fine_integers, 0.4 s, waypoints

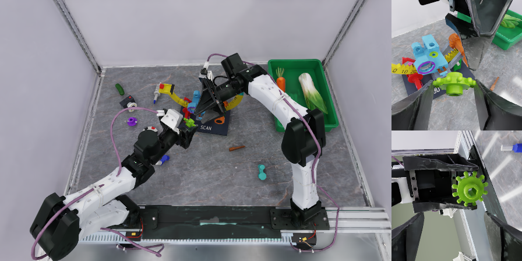R 293 43 249, -33 90 -30, 20 -24 -95, 79. L 279 82 217, 78 -62 -4, -62 -78 4, 53. Camera -149 24 948, 48 4 -88, 1 -100 -4
29259,4273,24883,-18240,-4293,1687,7892,27938,8184,21705,18746,-6175,17776,5263

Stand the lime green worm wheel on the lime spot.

29314,4304,24896,-18222,-4325,1639,7922,27977,7933,23770,17799,-5589,18281,3762
